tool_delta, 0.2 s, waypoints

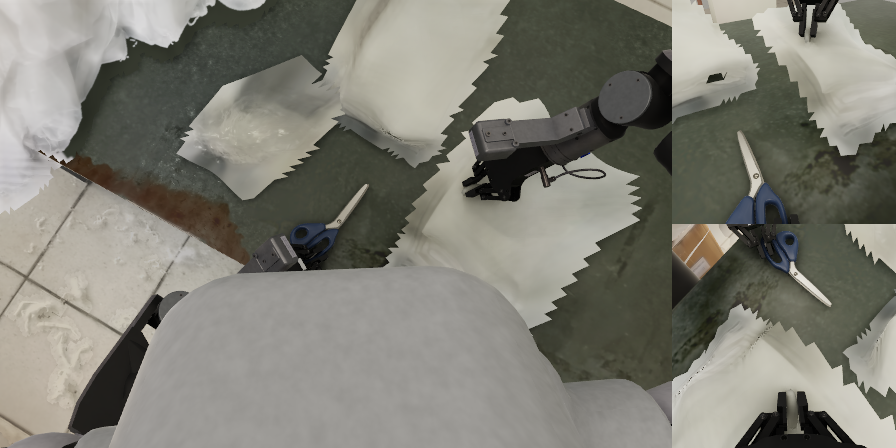R 205 793 222, -54 82 -17, -17 10 98, 9. L -28 890 133, 70 56 44, 53 0 -85, 7. Camera 905, 0 98 20, 100 0 0

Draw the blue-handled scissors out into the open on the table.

R502500500501500500491 L500500500500500500493
